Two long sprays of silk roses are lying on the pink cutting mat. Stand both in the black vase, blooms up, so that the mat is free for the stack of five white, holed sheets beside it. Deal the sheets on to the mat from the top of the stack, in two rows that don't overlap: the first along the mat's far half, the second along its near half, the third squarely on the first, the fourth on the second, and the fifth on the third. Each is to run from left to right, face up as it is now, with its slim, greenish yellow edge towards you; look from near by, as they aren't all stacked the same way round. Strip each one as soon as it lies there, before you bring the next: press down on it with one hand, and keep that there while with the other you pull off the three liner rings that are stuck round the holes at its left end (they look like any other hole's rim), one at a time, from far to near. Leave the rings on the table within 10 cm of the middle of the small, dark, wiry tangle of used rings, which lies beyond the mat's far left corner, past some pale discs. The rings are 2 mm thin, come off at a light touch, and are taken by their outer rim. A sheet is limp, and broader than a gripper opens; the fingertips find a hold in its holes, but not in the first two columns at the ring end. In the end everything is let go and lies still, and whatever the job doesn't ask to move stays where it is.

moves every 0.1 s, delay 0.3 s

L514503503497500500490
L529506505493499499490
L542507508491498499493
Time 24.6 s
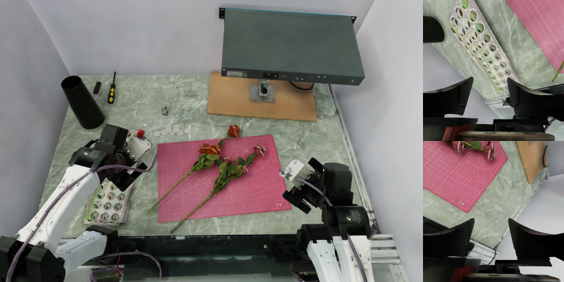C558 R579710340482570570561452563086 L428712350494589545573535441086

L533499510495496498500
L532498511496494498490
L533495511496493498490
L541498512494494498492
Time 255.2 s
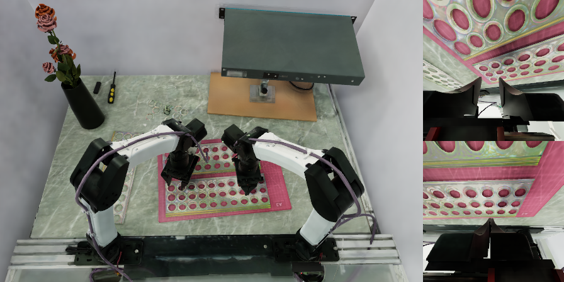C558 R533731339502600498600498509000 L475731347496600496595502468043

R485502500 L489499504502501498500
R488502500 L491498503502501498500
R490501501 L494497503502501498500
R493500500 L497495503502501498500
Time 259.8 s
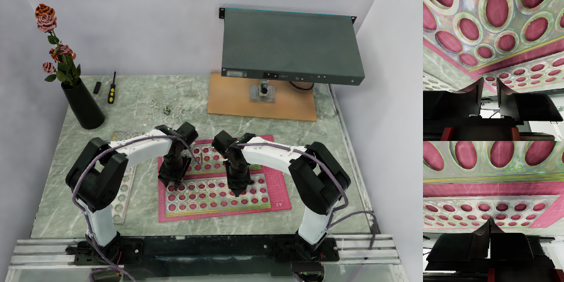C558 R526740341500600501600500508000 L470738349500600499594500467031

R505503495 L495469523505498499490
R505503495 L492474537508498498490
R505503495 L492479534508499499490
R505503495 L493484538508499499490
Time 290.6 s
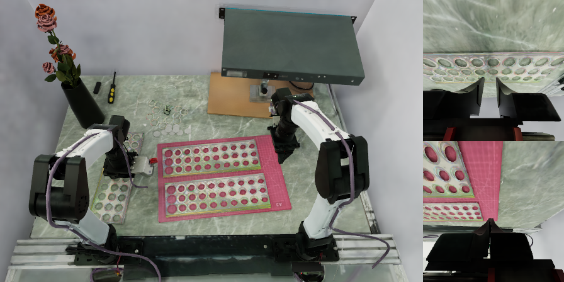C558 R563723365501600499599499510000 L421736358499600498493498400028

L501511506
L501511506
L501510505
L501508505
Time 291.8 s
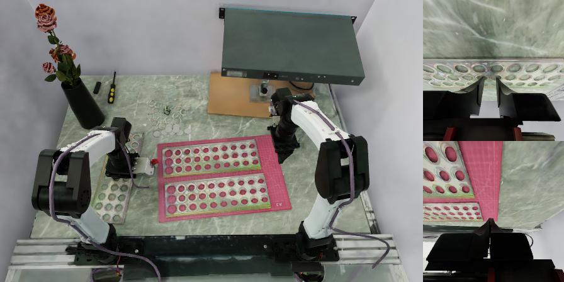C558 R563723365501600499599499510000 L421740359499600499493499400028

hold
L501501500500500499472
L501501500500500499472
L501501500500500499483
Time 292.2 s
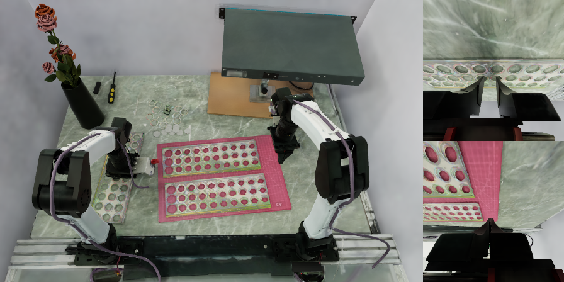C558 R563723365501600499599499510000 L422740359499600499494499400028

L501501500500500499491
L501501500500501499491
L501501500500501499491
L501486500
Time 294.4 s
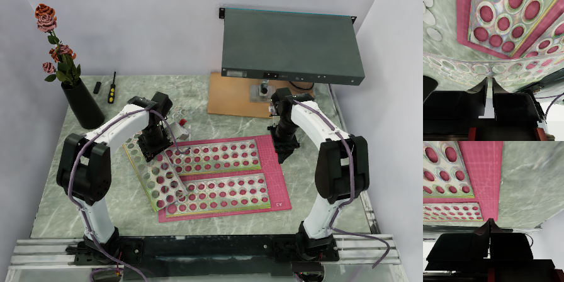C558 R563723365501600499599499510000 L454724369502600500557499418009

L545486509500467496491
L543486509500467496491
L543486508500467496491
L543486508500468495491
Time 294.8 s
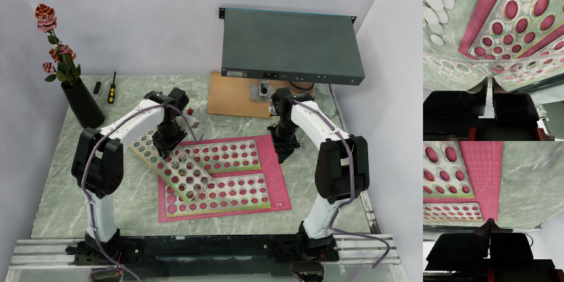C558 R563723365501600499599499510000 L466723371503600502576499434009

L544485508500468496491
L544485508501468496491
L544485508501468496491
L542486507500468496491
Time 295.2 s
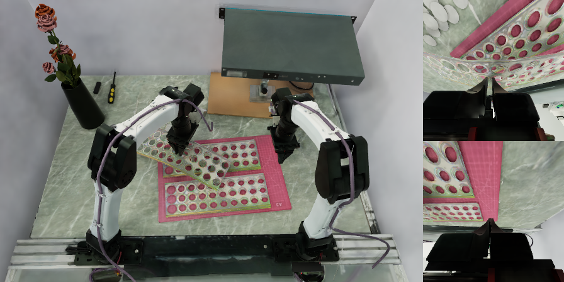C558 R563723365501600499599499510000 L480722375505600503592497462009

L538486508500469497491
L526487506500476498491
L521491505500480499491
L517493503500484499491
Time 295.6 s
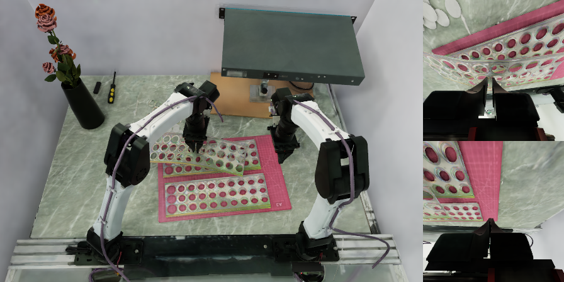C558 R563723365501600499599499510000 L492721377506600505599495486009

L516493504501487499491
L512497504501491500491
L508497503501494500491
L505497504502496500491
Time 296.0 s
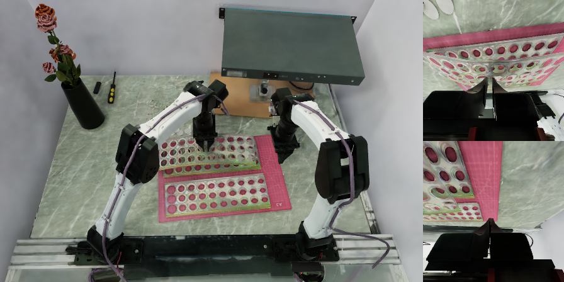C558 R563723365501600499599499510000 L500722379506600504600493504009

L503497504502497500491
L503496504502498500491
L503498504
L504499504
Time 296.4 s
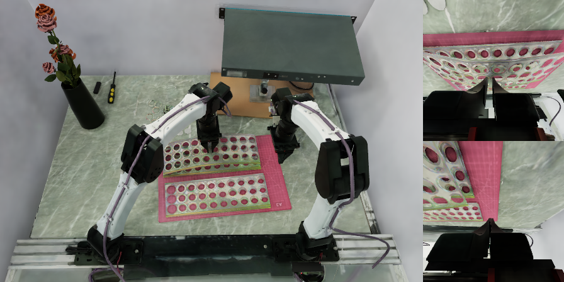C558 R563723365501600499599499510000 L502725379506600503599494511009

L504495505
L503492505504500499491
L503490506504500499491
L503490506504500499491
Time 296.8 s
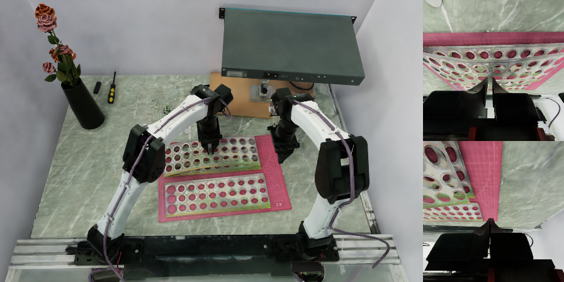C558 R563723365501600499599499510000 L503727378504600502599496512009

L503490506504500499491
L502489506504500499491
L502490506504500499491
L500493503
L499495502
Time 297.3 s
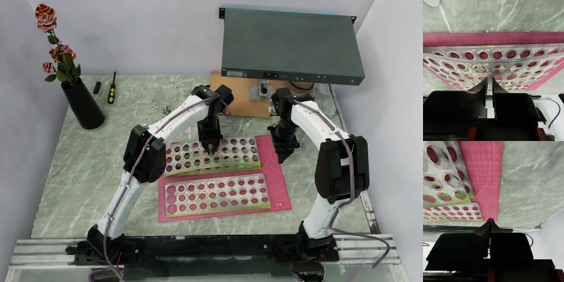C558 R563723365501600499599499510000 L503727379505600502599495512009

L499496500
L500496500
L500496500
L500496500
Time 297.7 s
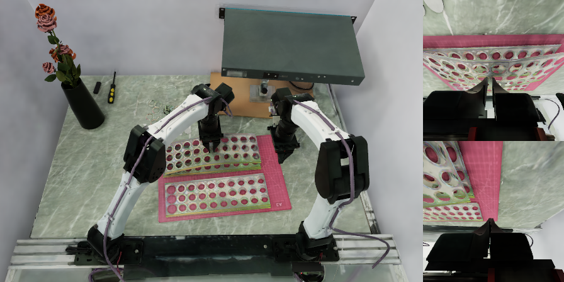C558 R563723365501600499599499510000 L503726380505600504599495512009

L500496500
L500496500
L500497500
L500497500
L500497500
L500497500
L500497500
L500497500
L500497500
L500498500
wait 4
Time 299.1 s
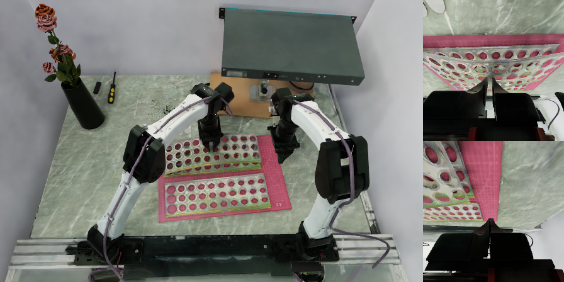C558 R563723365501600499599499510000 L503725380505600505599494512009

L500507499499500501491
L500512499498500502491
L500517499497500502491
L499522499496500503491
L500527499496500503491
L500532499495500504491
L499532499495500504491
L499535498494500505491
L499534498495500505491
L499534498495500504491
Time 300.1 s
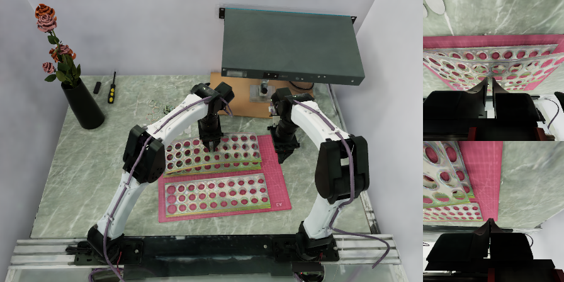C558 R563723365501600499599499510000 L504725380505600505599494512010

L499531499495500504491
L499532498495500504491
L498534497495500505491
L499532498495500504491
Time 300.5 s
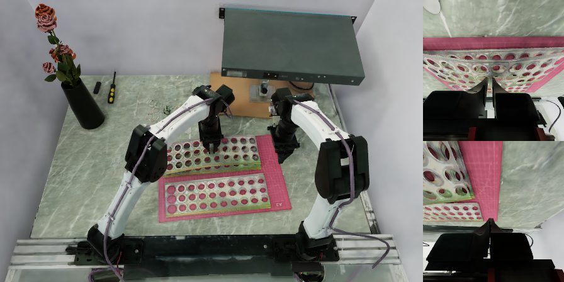C558 R563723365501600499599499510000 L504728380504600504599496512010

L499529498496500504491
L498527497496500504491
L498526497496500504491
L498525497496500504491
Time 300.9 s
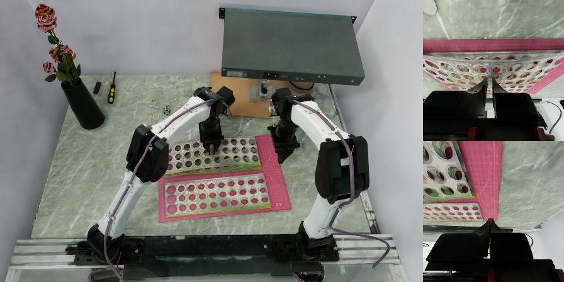C558 R563723365501600499599499510000 L504731380503600503599497512010

L498525497496500504491
L498523497496500504491
L498515498497500502491
L499505499
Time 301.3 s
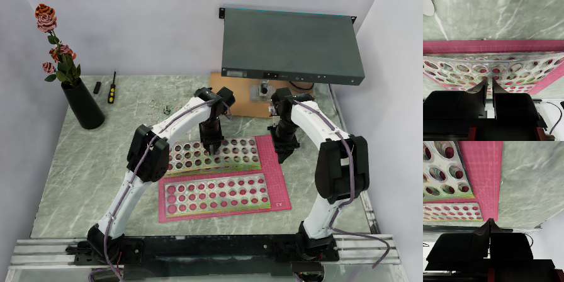C558 R563723365501600499599499510000 L504733380502600502599497512010

L499498500
L499497500
L499498500
L499497500500500500517
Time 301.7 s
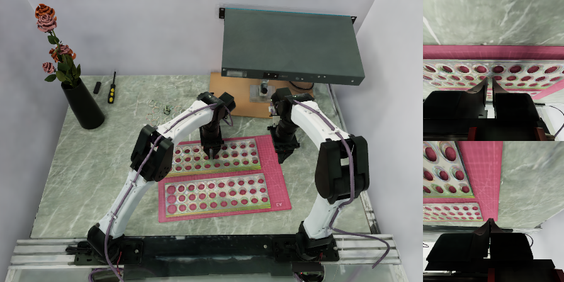C558 R563723365501600499599499510000 L503738379500600499599501512010

L499498500500500500517
L500497500500500500515
L500497501
L500497501
L500497501
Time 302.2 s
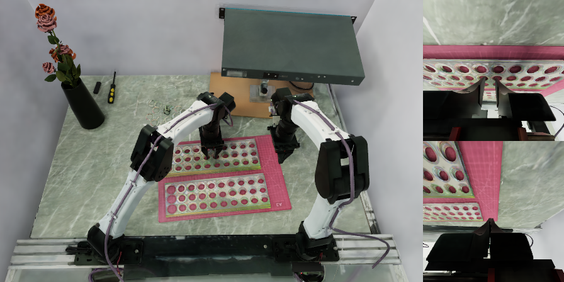C558 R563723365501600499599499510000 L503738379499600498599501512025

L500497502
L501491502502500498500
L501484502503500498500
L502478501504500497500
L501471501504500496500
L501465502505500495500
L501462502506500495500
L501463500505500495500
L500466499504500496500
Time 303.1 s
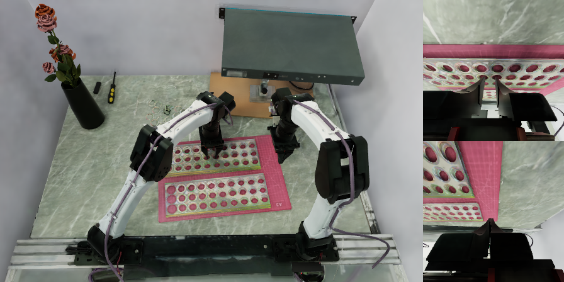C558 R563723365501600499599499510000 L504737380500600500599500512025

L500472499503500497500
L500475499503500497500
R486503504 L487479503502507498506
R472506507 L473481507501513499506
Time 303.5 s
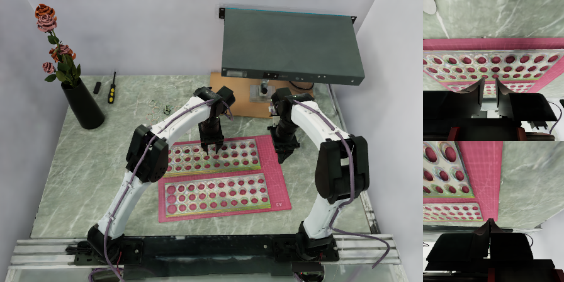C558 R563723365501600499599499510000 L504730380503600503599496511025

R468507509 L471482506501515500505
R460510509 L461486507499518501507
R459511510 L456490506498521502507
R465509510 L462491503498520502505
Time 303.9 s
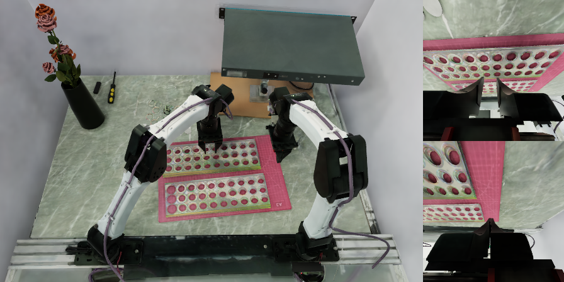C558 R558723366501600499599499511000 L500727381503600504600497505031

R462509511 L461491503498521502506
R460510510 L460491503498522501506
R464508508 L465491502499520501500
R462510507 L464493501499516501500
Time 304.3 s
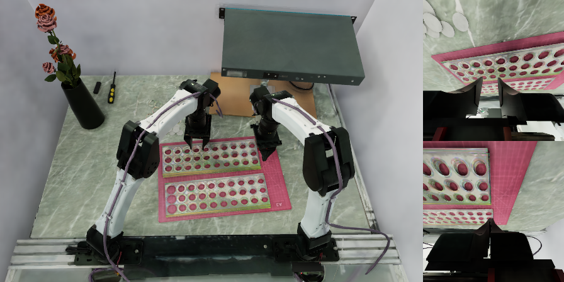C558 R548726369501600499599499511000 L489728384501600500599499490039

R465509505 L467495501500513500500
R466509506 L469497500501511500500
R476507501 L478495502502509499500
R481506498497502499500 L482496504503506498500
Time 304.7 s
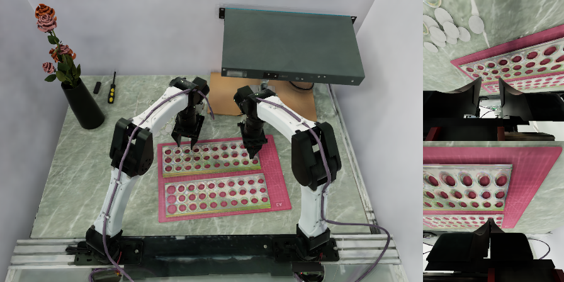C558 R538728372501600500599499511000 L479728384498600497597501477042

R484505498497502499500 L485497504504505498500
R483505499 L484498501503504498500
R483506497 L485497502503503498500
R485506495497500499500 L487496504504502498500
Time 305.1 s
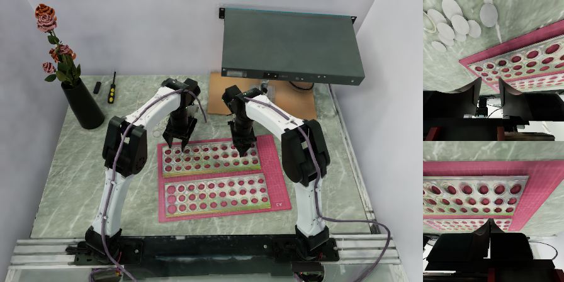C558 R530729375500600501600500510000 L472730383497600495596501471042

R489505495497500499500 L491495504504502498500
R490504496 L491495503504502498500
R490504496 L491496503503502498500
R489505496 L489496502503501498500
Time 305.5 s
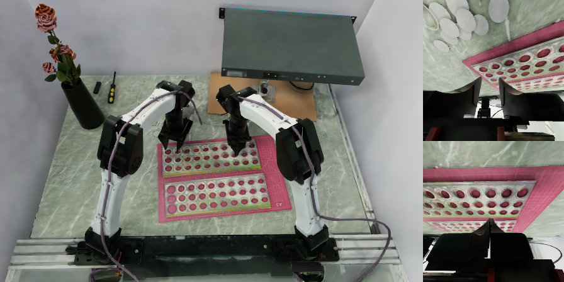C558 R525730376500600501600500509000 L468731383497600495595501469042

R490505495497499499500 L491495503503501498500
R493504494497499499500 L493494502503501498500
R495503493497499499500 L497492502503502498500
R497503493 L498492502503502498500
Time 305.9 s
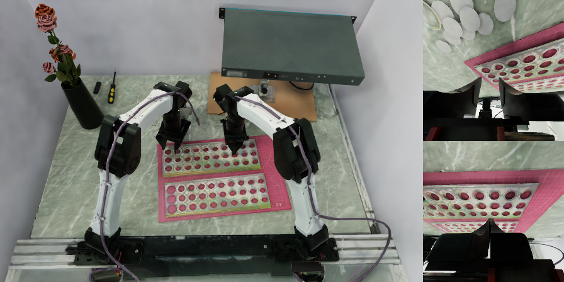C558 R523731377500600502600500509000 L466732383498600495595501469042

R497503494 L498492501503501499500
R496503494 L498492501502501499500
R497503495 L498492501
R497502496 L498495501
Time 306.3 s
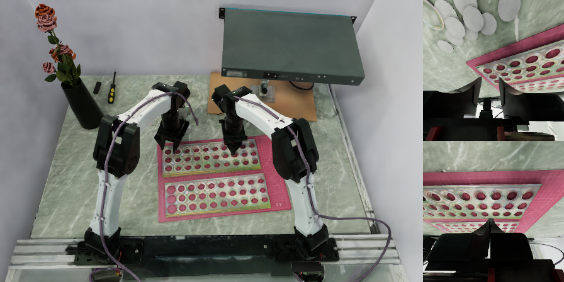C558 R523731376500600501600500509000 L465733383498600496595501469042

R499501497 L498498501
hold
hold
hold
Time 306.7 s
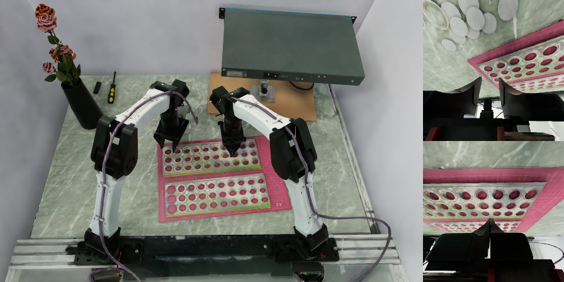C558 R522732375501600499599499510000 L465730383499600498595500468042

hold
R499507501 L499507501
R498513502 L498513502
R498515502 L498514503
R498518502 L497516502
R499519501 L498517503
R500518499 L499518501
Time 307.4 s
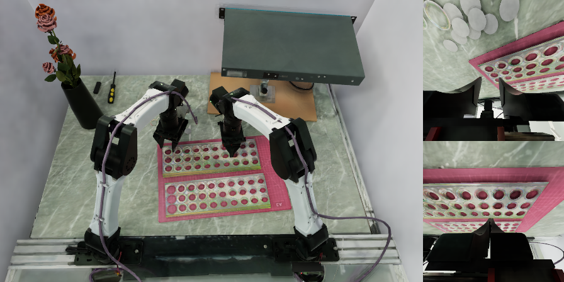C558 R522732375501600499600499510000 L464731384499600498595500468042

R501518498 L499518501
R501518498 L500519501
R501516498 L500519500
R501514498 L500521500
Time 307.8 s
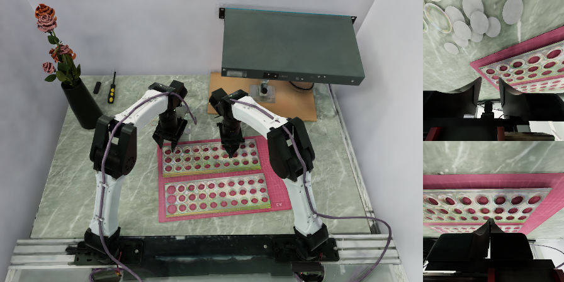C558 R521735376501600499600499510000 L464733384499600499595500468042

R501511498 L499522499
R501509498 L499521499
R501509498 L499520498497501501500
R501508497 L499519497497501501500
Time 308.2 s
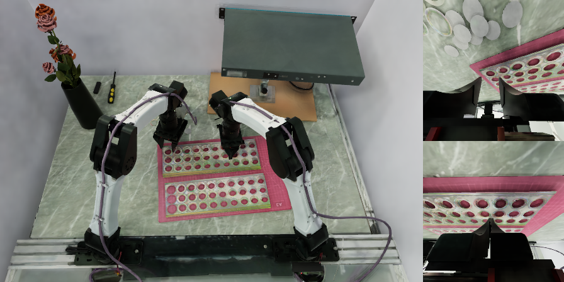C558 R521738376501600500600499510000 L464734385500600501595500468042

R501507497 L499518497496500501500
R501505498 L499517497497500501500
R500503499 L499515498497500501500
R500503499 L499514498497500501500
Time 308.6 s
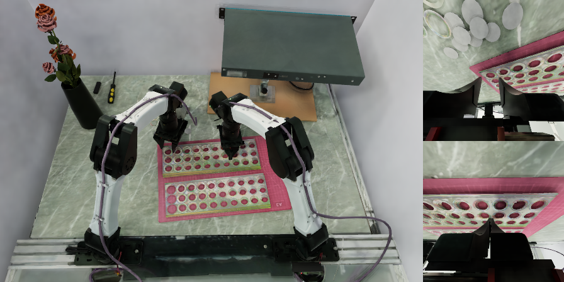C558 R521739376501600499600499510000 L464735385500600501595500468042

R500503499 L499510498
R500503499 L500505498
R500503499 L500504499
R500503499 L499503499
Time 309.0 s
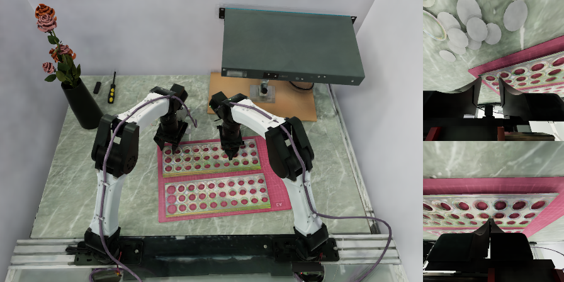C558 R521739376501600499600499510000 L464738385499600499595500468042

R500503499 L499503499
R500503499 L499503499499500501477
R500503499 L500503499499500501477
R500503499 L499503499499500501483
R500503499 L500503499499500500490
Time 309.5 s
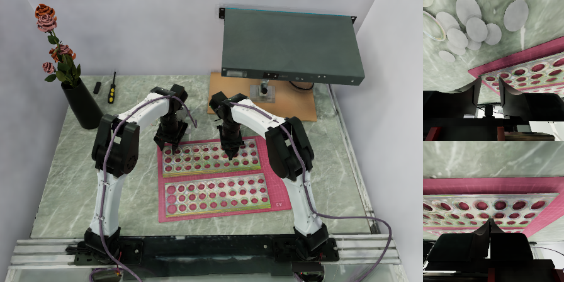C558 R521739376501600499600499510000 L464738385500600499595500468040

R500503499 L500503499499500500490
R500503499 L500503499499500501490
R500503499 L500495499
R501503499 L499488499
R500503499 L500481499
R500503499 L500474501
R500503499 L499468505502499500490
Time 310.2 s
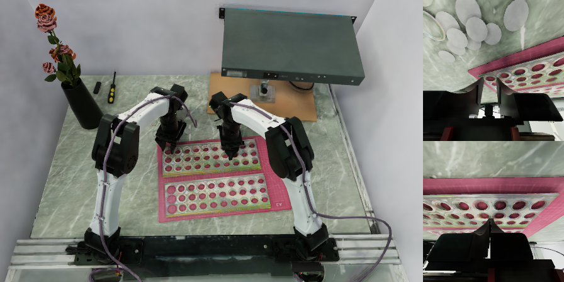C558 R521739376501600499600499510000 L464738385499600499595500468031

R500503499 L497464510504499499490
R501503499 L491468523509497498490
R501503499 L484471536514495497490
R501503499 L484476536514495497490
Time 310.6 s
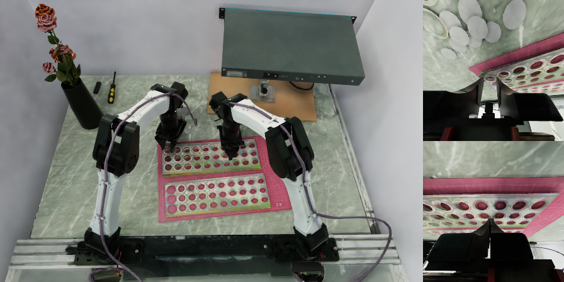C558 R521739376501600499600499510000 L464734385499600497595500468031

R501503499 L484477541516495497490
R501503499 L488477546519496497490
R501503499 L489478551521496496490
R501503499 L486479555522496496490
